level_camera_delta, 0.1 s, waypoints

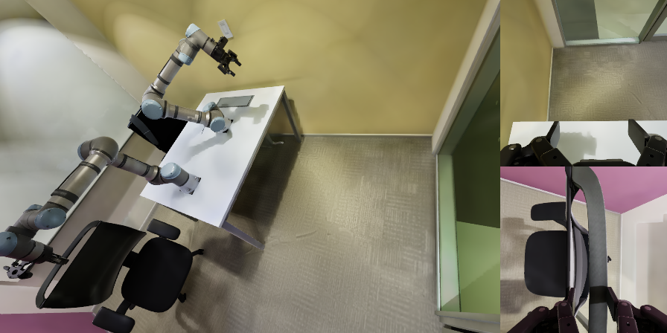R -1267 560 181, -49 87 -1, -83 -46 31, 44. L -334 544 1138, 45 87 -20, -42 1 -91, 88. Camera 970, -35 74 57, 91 42 0

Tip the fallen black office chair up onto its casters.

R513476501500500500500 L500500500500500500501
